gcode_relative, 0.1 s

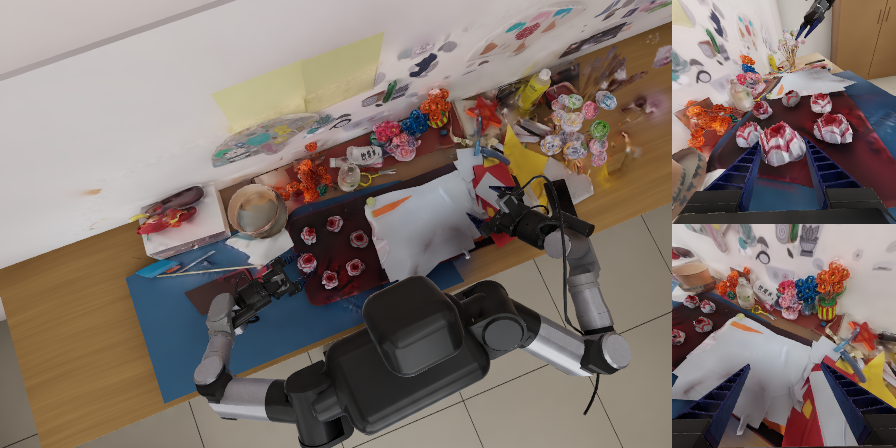R 246 -426 170, 76 29 -59, 38 -93 3, 103. L 317 106 45, 13 -98 -17, -97 -9 -21, 59. Camera 165 83 1488, 15 -8 -99, -44 -90 0

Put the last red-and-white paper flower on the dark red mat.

T2 G91 G1 X-0.3 Y-0.2 Z-4.0 A0.0 B0.0 C0.0 S56.2
